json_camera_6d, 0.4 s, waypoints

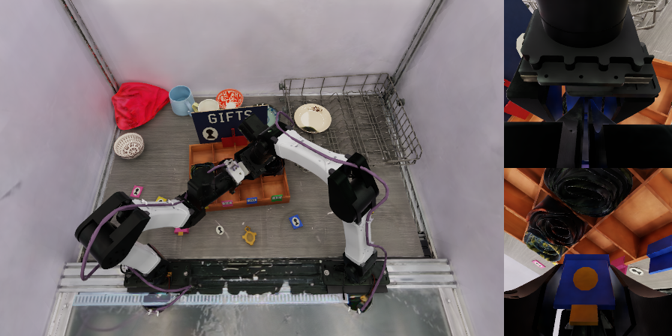R -30 8 978, -25 29 92, 60 79 -9, 47. L -23 4 958, 72 -51 46, 61 78 -9, 0. Camera 978, -2 -50 -87
{"right": {"position": [-0.030, 0.008, 0.978], "rotation": [0.756, -0.534, 0.378, 0.604, 0.793, -0.086], "gripper": 0.047}, "left": {"position": [-0.023, 0.004, 0.958], "rotation": [0.317, -0.349, -0.882, 0.614, 0.784, -0.089], "gripper": 0.000}}

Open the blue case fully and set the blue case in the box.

{"right": {"position": [-0.034, 0.012, 0.975], "rotation": [0.747, -0.535, 0.396, 0.610, 0.788, -0.085], "gripper": 0.001}, "left": {"position": [-0.069, 0.035, 0.927], "rotation": [0.320, -0.345, -0.882, 0.613, 0.785, -0.085], "gripper": 0.000}}
